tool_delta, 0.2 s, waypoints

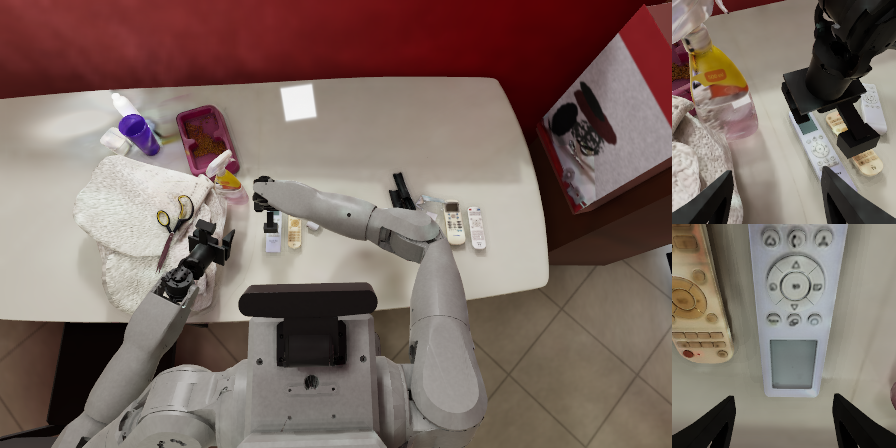R -185 1239 477, 0 98 18, -100 1 -2, 60. L -301 1072 336, 30 50 81, 94 0 -35, 55. Camera 1302, 1 95 31, 100 -1 0

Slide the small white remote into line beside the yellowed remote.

R499500497500499501501 L499498499500500500501
